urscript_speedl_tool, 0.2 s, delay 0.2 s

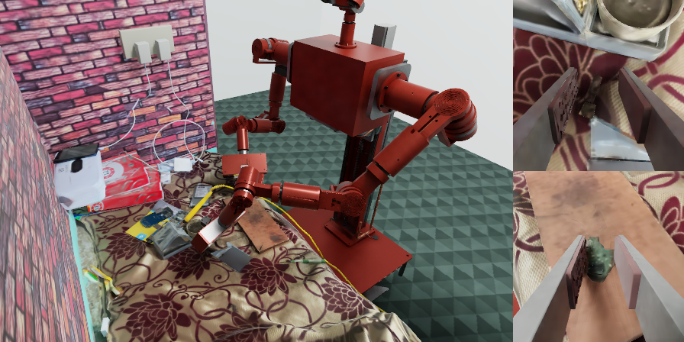R -36 760 922, 7 68 -73, -99 0 -10, 22. L -161 768 721, -42 85 32, 60 0 80, 33. Camera 793, 0 56 83, 100 0 0

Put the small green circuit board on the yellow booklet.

speedl(in_tool([0.021, 0.000, -0.022, 0.01, -0.01, 0.01]), a=5) # right
rq_move(225) # right
speedl(in_tool([0.000, 0.000, 0.000, 0.00, 0.00, 0.00]), a=5) # left
rq_move(171) # left
